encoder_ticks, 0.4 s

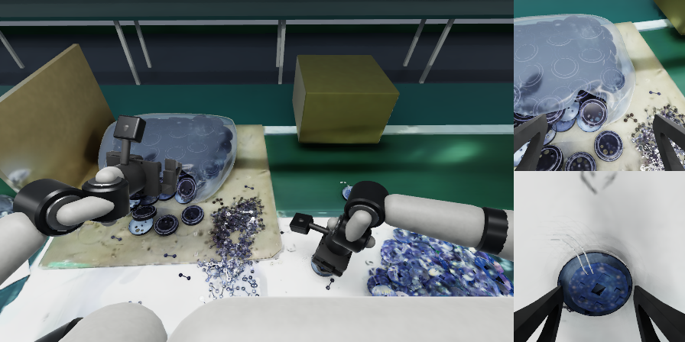R joints -30 48 -66 -120 43 71 7, 338 -107 30, 6 8 -100, 87 -50 1, 58. L joints 52 79 65 -147 93 30 16, 455 273 236, 85 -18 -50, -20 -98 0, 89. Torso joints 649. Base. Camera 65 59 622, 69 0 -72, 0 -100 0
1711,2596,1301,683,2535,2854,2131,58,2641,2950,2782,372,3106,2386,2234,89,649,0,0,2048

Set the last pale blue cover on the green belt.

1711,2596,1297,686,2531,2847,2127,81,2641,2950,2782,372,3106,2386,2234,89,649,0,0,2048
